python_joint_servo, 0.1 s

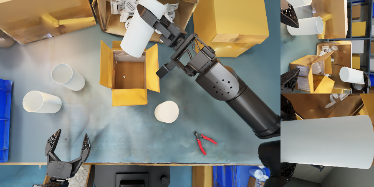R joints -65 -44 67 -92 61 -3 4, 674 -33 381, 74 67 -5, -41 50 76, 83. L joints 72 7 7 -150 9 -4 -6, 278 221 219, 96 -16 -22, -16 -99 2, 92. Camera 308 1 871, 16 -5 -99, 0 -100 5
right.servo_j([-1.130, -0.772, 1.163, -1.605, 1.066, -0.051, 0.077])
right.gripper.move(0.083)
left.servo_j([1.261, 0.116, 0.123, -2.616, 0.156, -0.065, -0.110])
left.gripper.move(0.092)

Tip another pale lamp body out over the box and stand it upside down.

right.servo_j([-1.148, -0.791, 1.196, -1.697, 1.220, -0.006, 0.116])
right.gripper.move(0.073)
